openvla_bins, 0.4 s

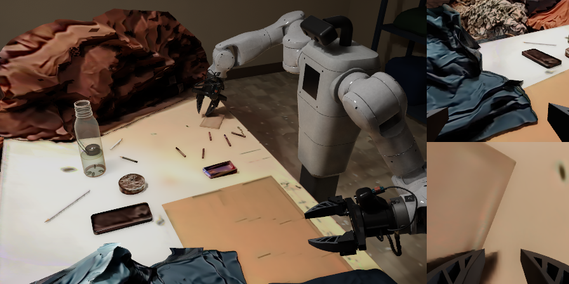R -45 -131 1658, -33 83 46, -93 -22 -28, 29. L 213 186 845, -96 19 23, 11 -49 87, 90. Camera 789, 0 -85 -52

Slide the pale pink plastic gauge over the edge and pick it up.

128 154 83 128 67 90 85 128 128 128 128 128 128 255
